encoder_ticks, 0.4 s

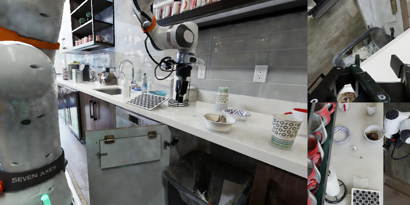R joints -5 11 9 -111 -1 116 42, 568 42 128, -12 1 -99, 62 78 -7, 56. Camera -3 -422 269, 64 73 -21, 76 -65 3
1996,2177,2147,784,2040,3372,2528,56

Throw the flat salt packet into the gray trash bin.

2011,2296,2143,935,2017,3363,2617,55
